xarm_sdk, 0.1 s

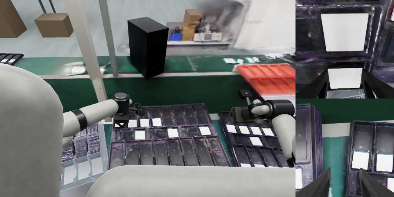R 491 -373 90, 52 1 -85, 1 -100 -1, 41. L 492 181 24, 0 10 -99, -100 -8 0, 47. Base. Camera 62 56 656, 69 -1 -73, 1 -100 2
right.set_servo_cartesian([491.0, -373.1, 90.5, -179.4, -31.4, 0.3])
right.set_gripper_position(387)
left.set_servo_cartesian([492.0, 180.9, 24.1, -179.8, 5.9, -85.3])
left.set_gripper_position(440)
base.move(0.0, 0.0, 0.0)

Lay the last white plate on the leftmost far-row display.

right.set_servo_cartesian([491.0, -373.0, 90.4, -179.5, -31.4, 0.3])
right.set_gripper_position(396)
left.set_servo_cartesian([492.0, 179.5, 20.5, -179.8, 5.9, -85.3])
left.set_gripper_position(407)
